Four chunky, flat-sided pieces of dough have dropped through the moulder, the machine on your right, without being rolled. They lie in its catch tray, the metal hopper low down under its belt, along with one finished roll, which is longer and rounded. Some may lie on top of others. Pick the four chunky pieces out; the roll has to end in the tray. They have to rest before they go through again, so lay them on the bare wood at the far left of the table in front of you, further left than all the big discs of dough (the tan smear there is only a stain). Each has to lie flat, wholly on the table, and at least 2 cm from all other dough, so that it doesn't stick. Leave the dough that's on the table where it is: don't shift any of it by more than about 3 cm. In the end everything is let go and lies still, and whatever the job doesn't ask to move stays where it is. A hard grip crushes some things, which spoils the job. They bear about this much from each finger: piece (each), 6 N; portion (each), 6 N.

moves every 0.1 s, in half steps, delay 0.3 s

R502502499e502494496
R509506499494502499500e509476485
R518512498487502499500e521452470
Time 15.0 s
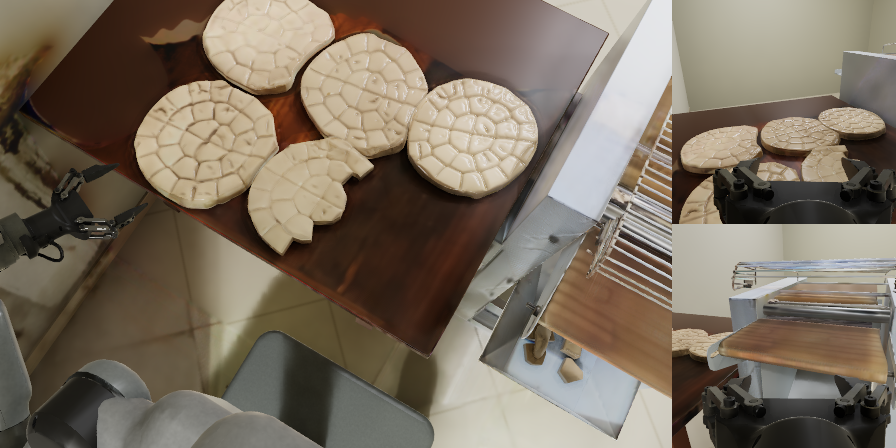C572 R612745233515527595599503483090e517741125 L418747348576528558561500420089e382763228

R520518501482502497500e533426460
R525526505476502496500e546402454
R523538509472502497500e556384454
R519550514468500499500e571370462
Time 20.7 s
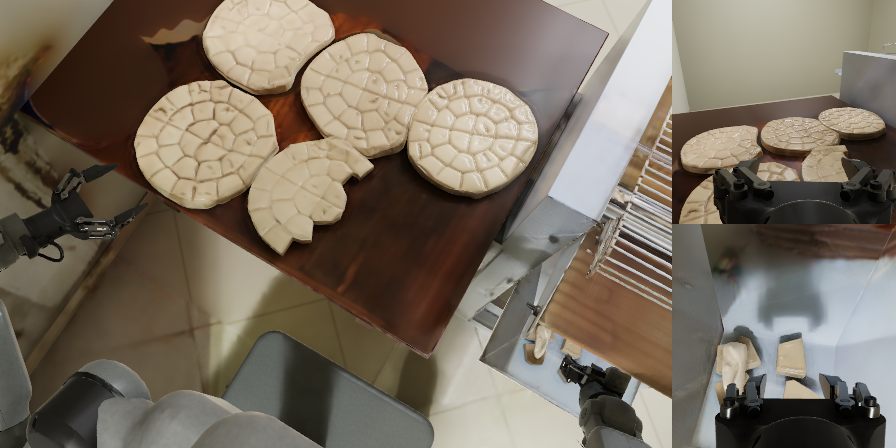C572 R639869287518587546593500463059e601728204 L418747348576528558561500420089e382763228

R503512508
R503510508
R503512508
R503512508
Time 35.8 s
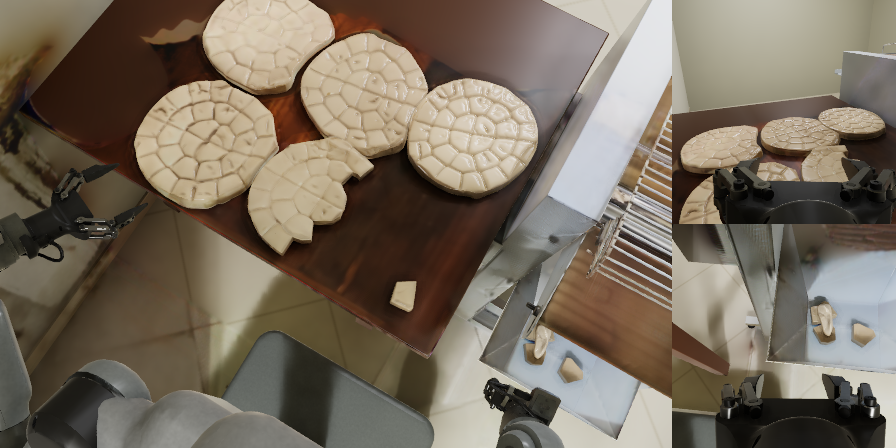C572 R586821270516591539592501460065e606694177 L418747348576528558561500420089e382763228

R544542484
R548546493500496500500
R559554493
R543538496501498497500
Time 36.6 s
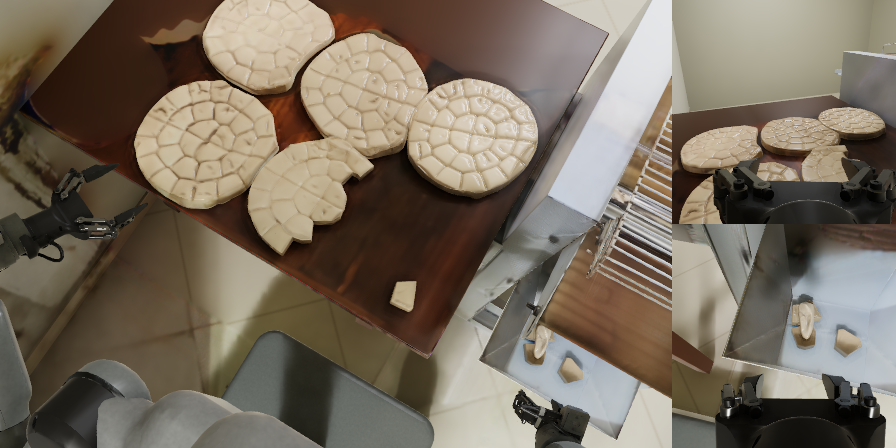C572 R603838266513590543595500470065e606697180 L418747348576528558561500420089e382763228

R541534512497504499500e502522529
R547540515498506501500e502528537
R559548517498508501500
R541536512
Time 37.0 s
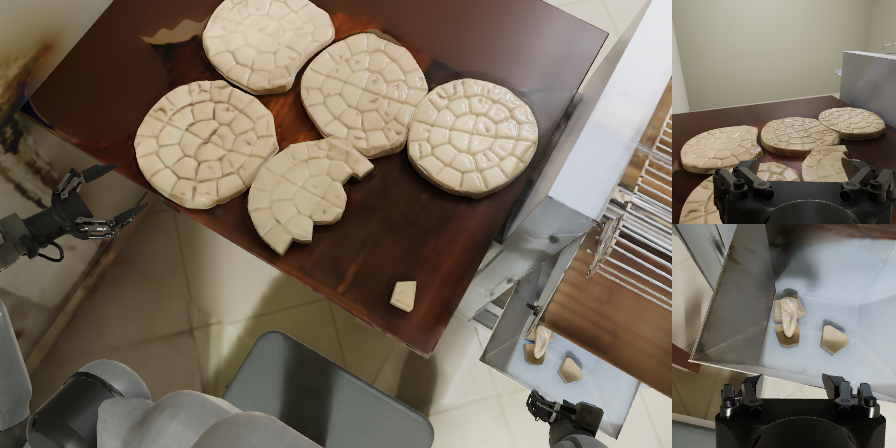C572 R612846267514591540594500467065e608700188 L418747348576528558561500420089e382763228

R541534516497504499500
R547540517497504499500
R559546522497506499500
R540534515
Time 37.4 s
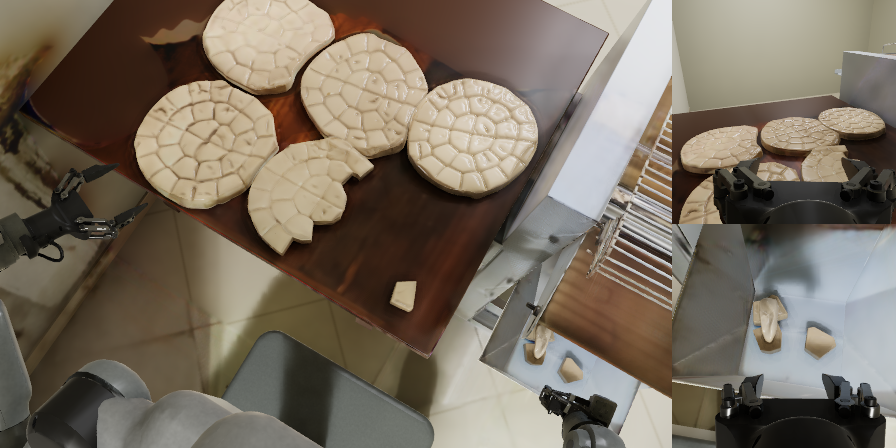C572 R622854269515591538593501463065e608704195 L418747348576528558561500420089e382763228

R534538516498504501500
R532544517
R534544519497502499500
R526536514
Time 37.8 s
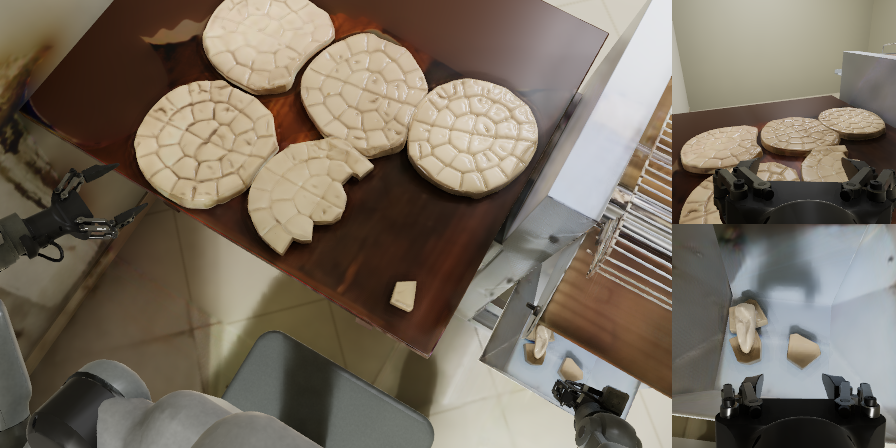C572 R631861272516592536591500459065e607710203 L418747348576528558561500420089e382763228

R515524512500502500500
R510520508
R505522508
R505520511
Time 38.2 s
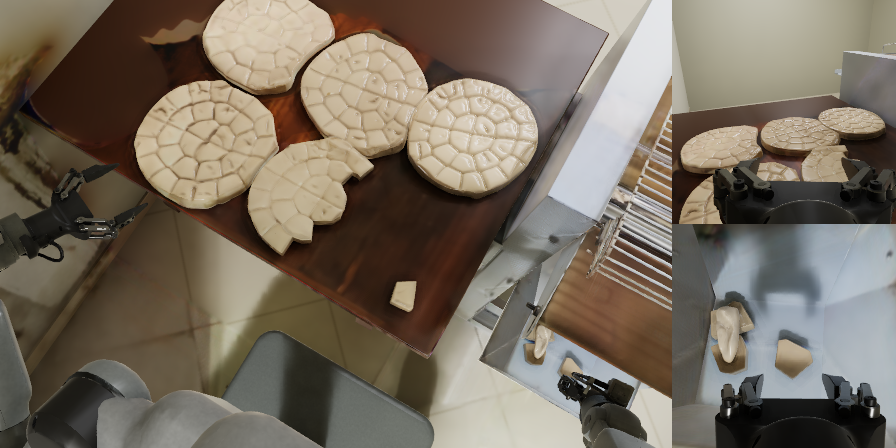C572 R637869274516593534591500458065e605717210 L418747348576528558561500420089e382763228

R504516509
R503512508
R503512508
R503512508
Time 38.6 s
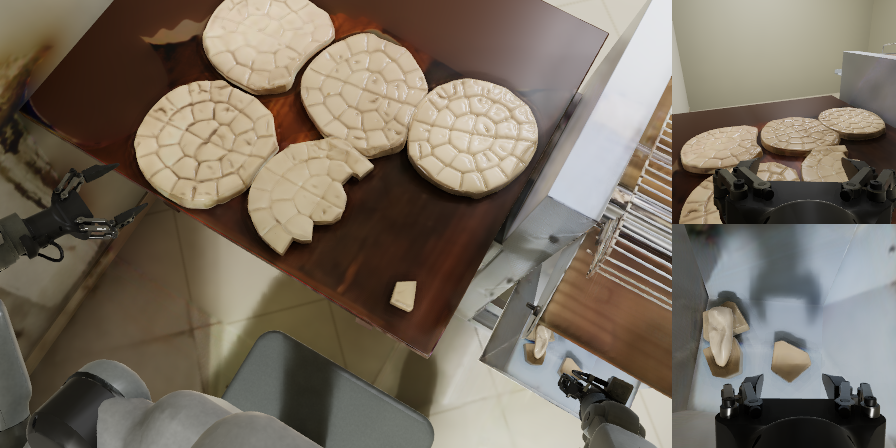C572 R638872275516593534590500457065e603720212 L418747348576528558561500420089e382763228

R503512508
R502510506
R500504504
hold
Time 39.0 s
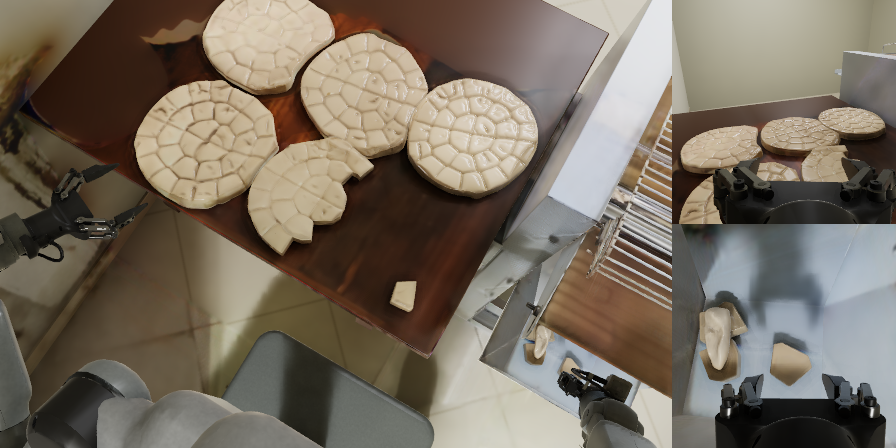C572 R639875277516593534590500457065e602723214 L418747348576528558561500420089e382763228

hold
hold
L501498502e497498502
L503492508502502503500e485492507
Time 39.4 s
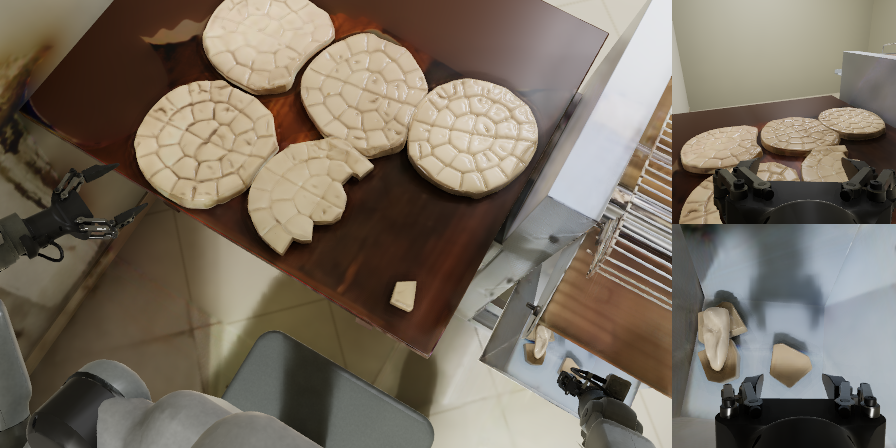C572 R639876277516593534590500457065e601724215 L418747348576528558561500421089e382762229

L505482516504504507500e468482516
L511474524505506508500e451472524
L517470530505508511500e440462532
L526466533506510513500e430450543
L536462538507514515500e424438551
L549462540506516517500e421426562
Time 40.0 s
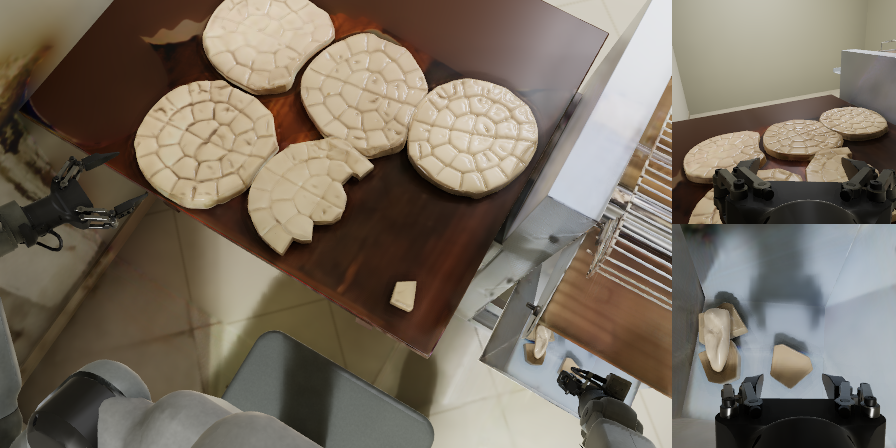C572 R639876277516592534590500457065e601724215 L419742352577530557558505419089e375758232

L564464540505516518500e423416573
L580470536504518517500e430406583
L596478531502522518500e439396594
L609490525500522519500e451390605
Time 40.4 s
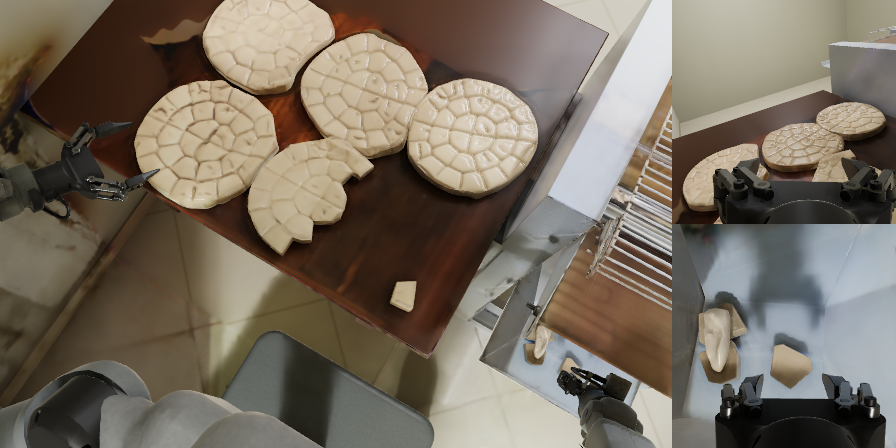C572 R639876277516592534590500457065e601724215 L427733361578535552550516415089e360745244

L621502518497522518500e465386613
L631518504495524518500e484384620
L636534494493524519500e504386625
L640550481491524520500e524390630
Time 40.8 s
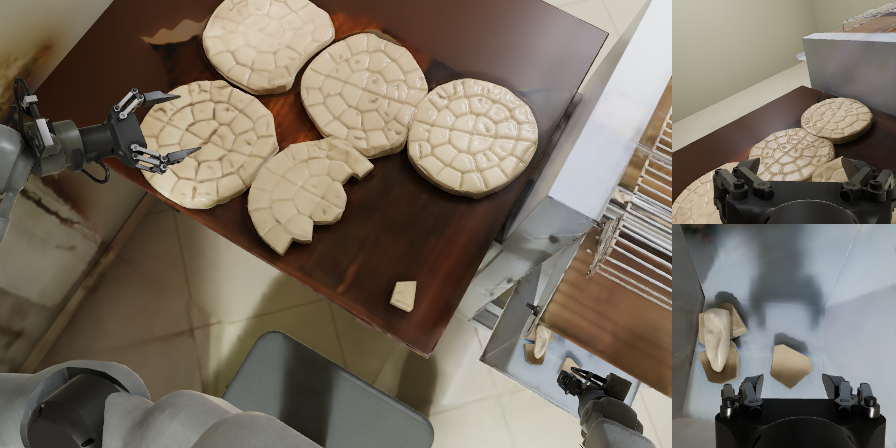C572 R639876277516592534590500457065e601724215 L448728367580543541535522409089e349724264

L642564466490522518500e544398631
L638578452489522519500e563408628
L633588436487522520500e580420625
L623596428488520522500e594430618
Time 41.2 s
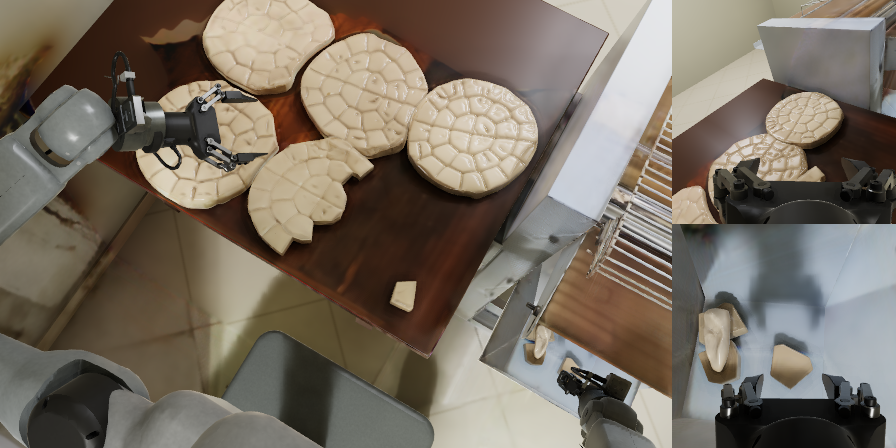C572 R639876277516592534590500457065e601724215 L476734366579555526517521404089e351702289

L609604418488518522500e606444606
L595606408488516522500e613458594
L580608403490516521500e614470581
L566602403490516521500e615482569
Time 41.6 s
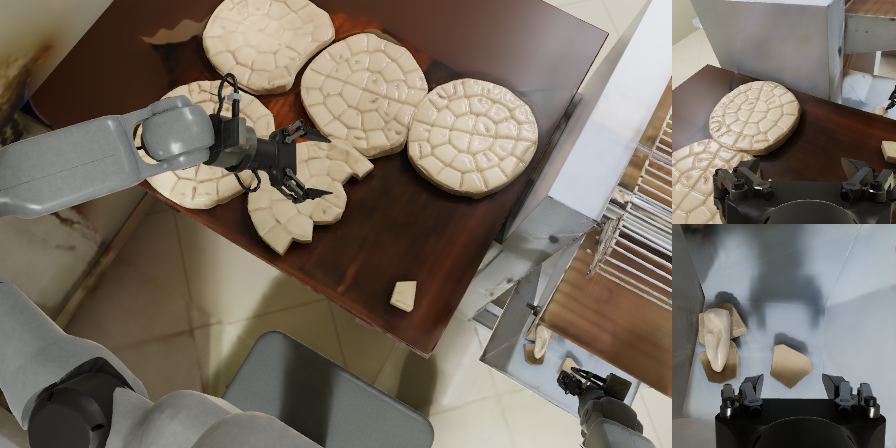C572 R639876277516592534590500457065e601724215 L503751353574567510501515401089e368686313

L553596404490514518500e611490557
L542586409494512516500e603496546
L531578416494510516500e594502535
L523564426494508513500e581506526
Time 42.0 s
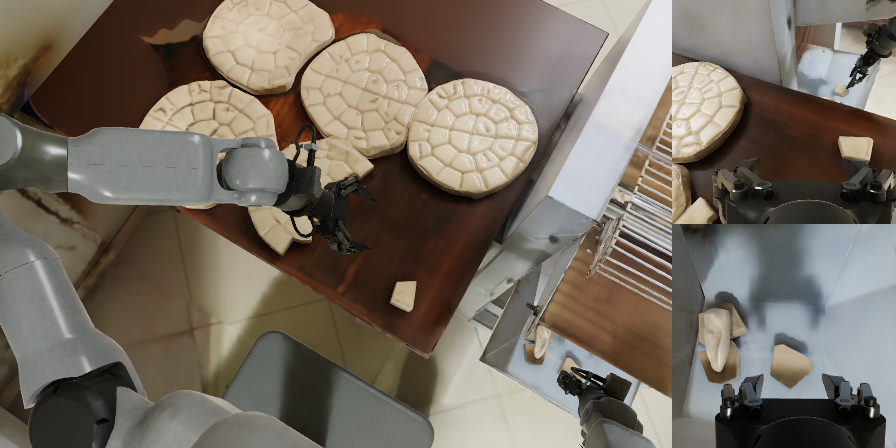C572 R639876277516592534590500457065e601724215 L519771334564577498488507401089e390680330

L514552441498508511500e564506518
L506540458498506508500e545506511
L504524476e528504506
L500510493e511502502
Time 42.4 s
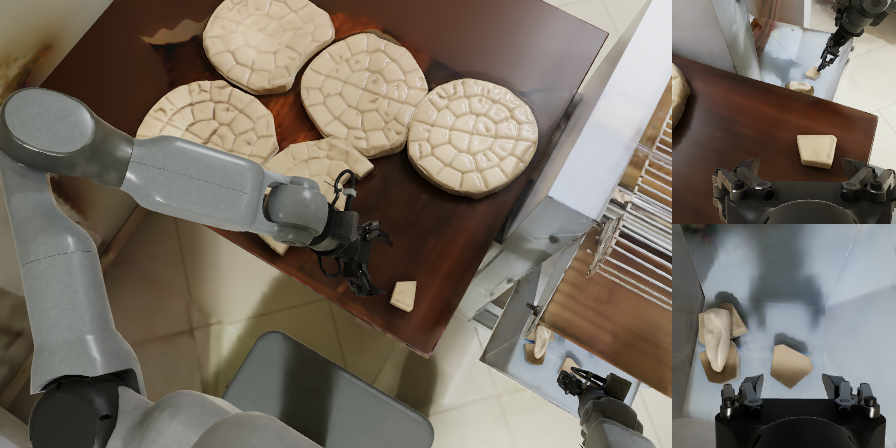C572 R639876277516592534590500457065e601724215 L526785318556582491481502402089e408680336

hold
hold
hold
hold
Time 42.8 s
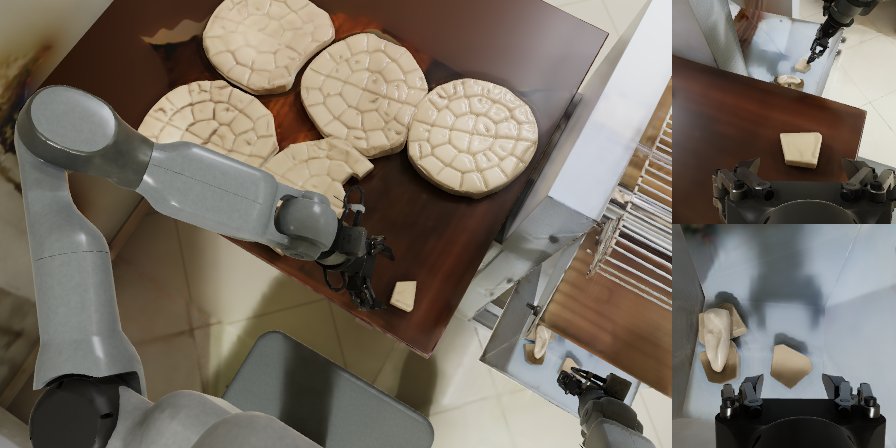C572 R639876277516592534590500457065e601724215 L527789313554584489479500402089e414681338

R502518506497500495506 L509520496500500500495
R503538512494502490506 L519536493500500500495
R496544517495500492500 L520542490499500503495e550506508
R493542519497500495500 L518538495498500501495e549500506
R500534512 L516532499500500500495
R500532512 L513530501501500502495
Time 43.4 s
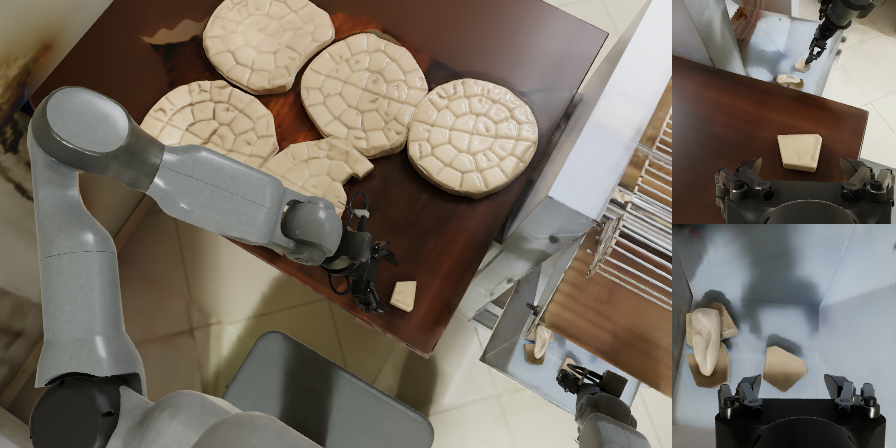C572 R640880278520592532590495456070e599728218 L529794312553584489479500402085e417682339

R501530509 L514526496501500502495
R501528509 L516524499500500500495
R499518506500498500495 L510514501499500498495
R496508505500498500495 L504504502500500500495e512494500
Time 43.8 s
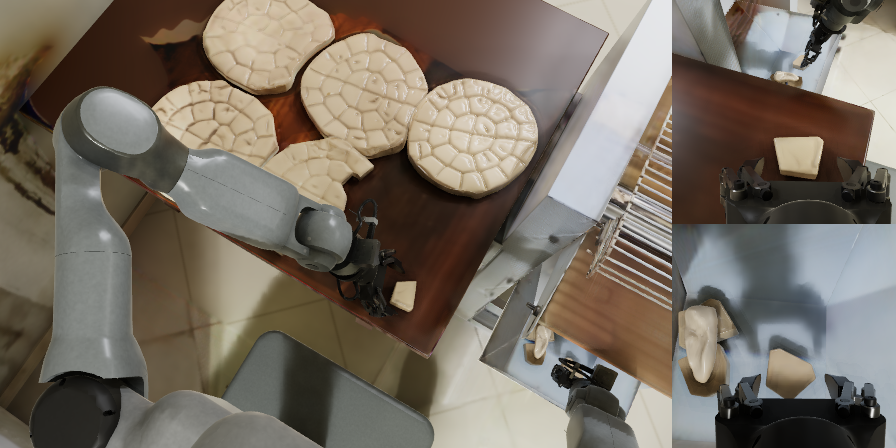C572 R641886281522592531589493456071e594735223 L532800311553584489479500402080e425684340

R498502501499500498495 L501500502500500500495e509490499
R498502501499500498495 L501498502502500499495
R497502502500500500495 L499500503502500499495
R497500502500500500495 L500498500500500500495
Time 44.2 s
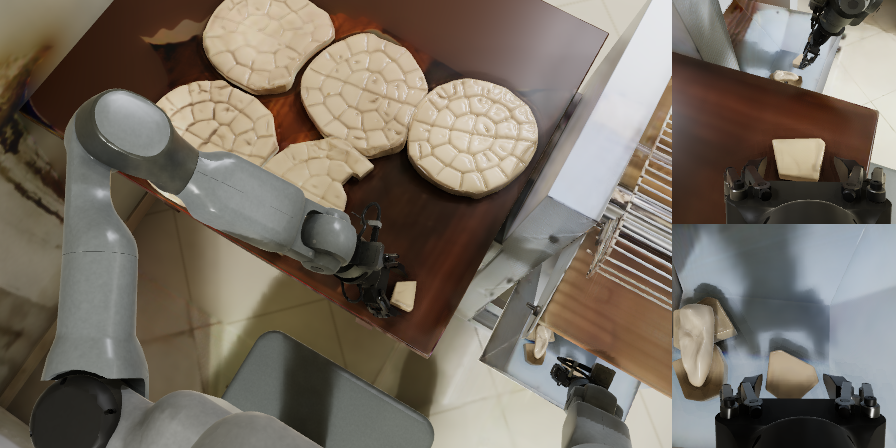C572 R641889282522592531590493456067e591739224 L534802311553584488479499402074e428685340

R498500501500500500495 L500498500500500500495
R500500500500500500495 L501500502500500500495
R502500499500500500495 L501500502500500500495
R500500500500500500495 L501500502500500500495
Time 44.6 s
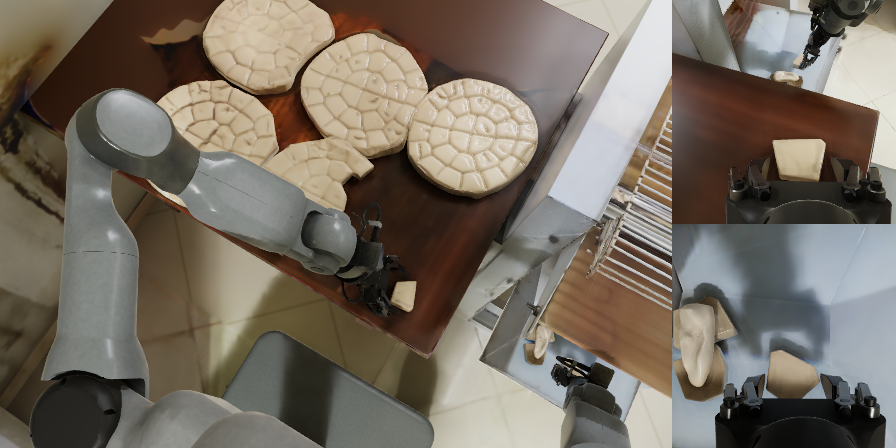C572 R641889282523592531590493456061e591739224 L534802311553584489479500402068e428684340

R500500500500500500495 L500500500500500500495
R500500500500500500495 L500500500500500500495
R500500500500500500495 L500500500500500500495
R500500500500500500495 L500500500500500500495
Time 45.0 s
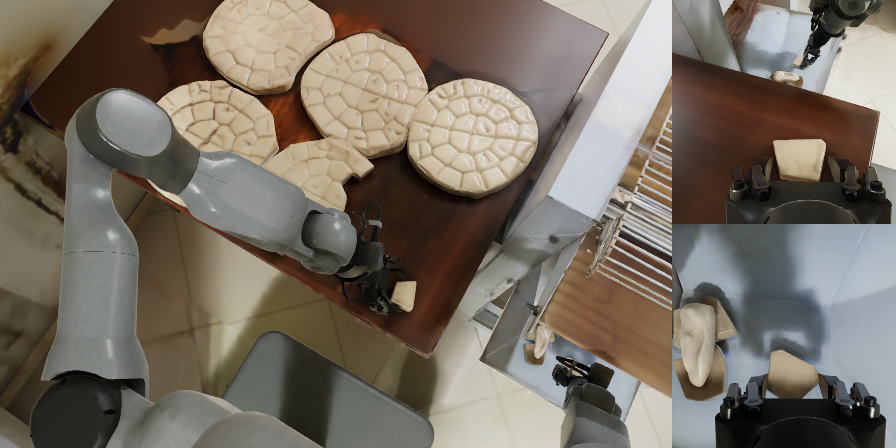C572 R641889282523592531590493456055e591739224 L534802311553584489479500402062e428684340

R500500500500500500495 L500500500500500500495
R500500500500500500495 L500500500500500500495
R500500500500500500495 L500500500500500500495
R500500500500500500495 L500500500500500500495
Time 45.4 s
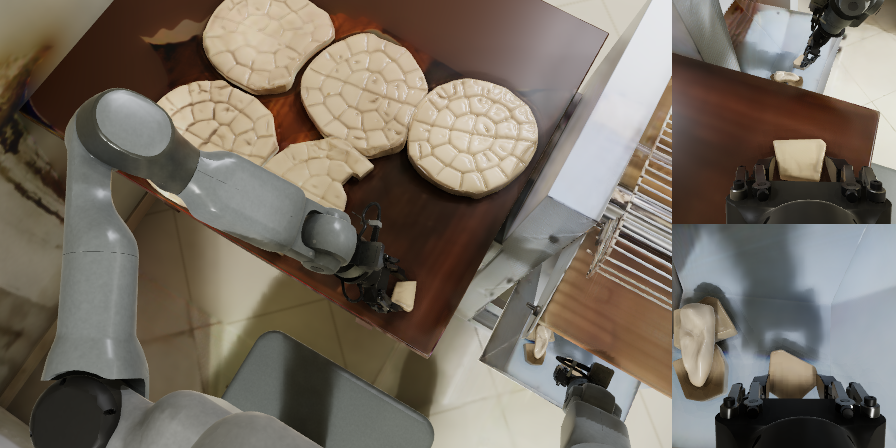C572 R641889282523592531590493456049e591739224 L534802311553584489479500402057e428684340

R500500500500500500495 L500500500500500500495
L500500500500500500495
L500500500500500500495
L500500500500500500495
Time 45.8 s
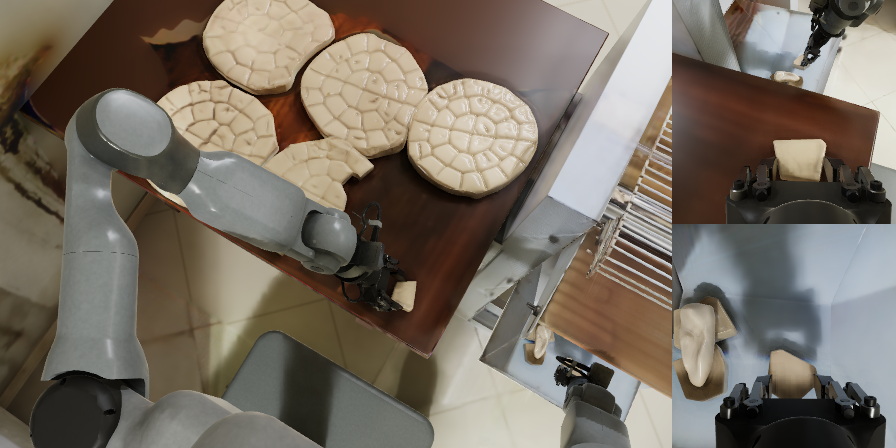C572 R641889282523592531590493456044e591739224 L534802311553584489479500402051e428684340

hold
hold
hold
hold
